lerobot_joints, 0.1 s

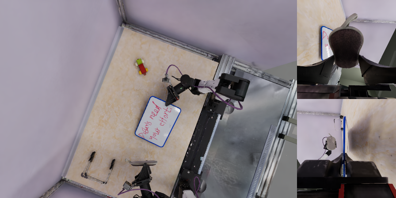R joints 0 94 19 55 -51 67, 300 -151 103, 58 78 -22, -6 -23 -97, 6. L joints 16 77 28 25 67 -67, 303 222 179, 61 -78 -17, 11 -13 99, 82. Camera 404 -98 1126, 1 -4 -100, -94 -35 0
{"right_j1.pos": 0.1, "right_j2.pos": 93.9, "right_j3.pos": 18.7, "right_j4.pos": 55.3, "right_j5.pos": -51.0, "right_j6.pos": 67.5, "right_grip.pos": 6, "left_j1.pos": 16.5, "left_j2.pos": 77.3, "left_j3.pos": 27.9, "left_j4.pos": 25.3, "left_j5.pos": 66.9, "left_j6.pos": -67.5, "left_grip.pos": 93}

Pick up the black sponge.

{"right_j1.pos": 0.6, "right_j2.pos": 100.9, "right_j3.pos": 18.0, "right_j4.pos": 63.1, "right_j5.pos": -53.5, "right_j6.pos": 65.8, "right_grip.pos": 0, "left_j1.pos": 16.0, "left_j2.pos": 79.8, "left_j3.pos": 26.7, "left_j4.pos": 42.1, "left_j5.pos": 72.3, "left_j6.pos": -78.0, "left_grip.pos": 87}
